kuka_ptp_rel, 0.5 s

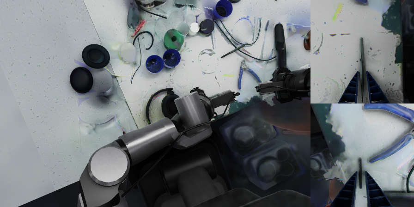R joints -39 -85 80 -103 112 -40 51, 233 -398 14, 0 0 -100, 98 -17 0, 15. L joints -67 17 -88 -83 -122 -46 -91, 269 -121 14, 3 -41 -91, -100 -5 0, 15. Camera 357 104 843, -4 -7 -100, -34 -94 7

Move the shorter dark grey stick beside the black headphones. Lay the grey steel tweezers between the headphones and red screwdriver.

R: PTP_REL {A1 -0.30, A2 -0.30, A3 -0.12, A4 -0.60, A5 0.39, A6 -0.74, A7 0.69}
R: GRIP(0.0)
L: PTP_REL {A1 -0.10, A2 0.06, A3 0.14, A4 0.14, A5 0.36, A6 0.11, A7 0.55}
L: GRIP(0.0)
